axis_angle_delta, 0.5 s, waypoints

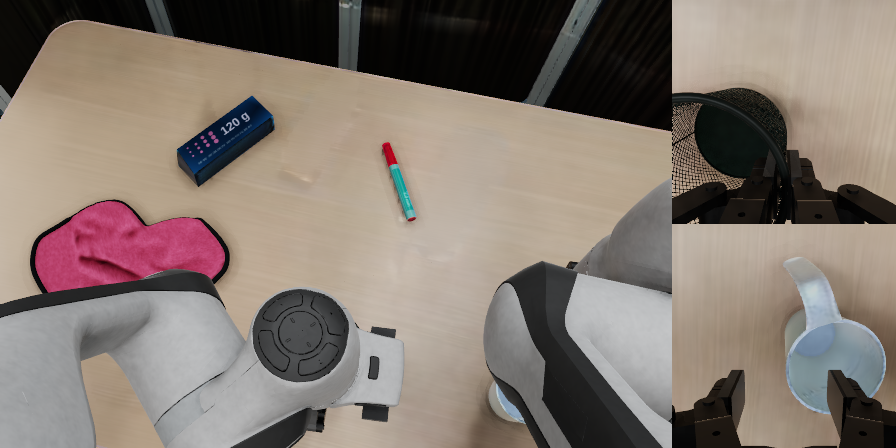R 367 -285 167, -4 0 -100, -100 0 4, 47. L 299 -22 87, 7 -1 -100, -100 -3 -7, 5. Camera 178 -59 822, 42 7 -91, 15 -99 0

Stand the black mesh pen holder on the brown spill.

right position: 0.0 0.0 0.0; rotation: -0.47 0.48 -0.74 0.1; gripper: 4.7
left position: -0.2 0.5 -0.7; rotation: 0.85 -0.50 0.14 1.0; gripper: 4.5
